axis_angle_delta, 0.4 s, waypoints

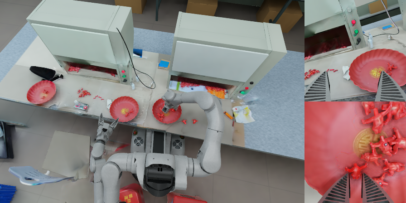R 534 -115 25, 22 -23 -95, 61 79 -5, 27. L 361 391 147, 92 3 -38, -10 -95 -30, 119. Camera -118 33 1321, 48 3 -88, 8 -100 0

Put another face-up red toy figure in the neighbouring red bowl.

right position: -1.6 1.1 1.7; rotation: 0.70 0.70 0.14 5.6; gripper: 2.9
left position: 0.0 0.0 0.0
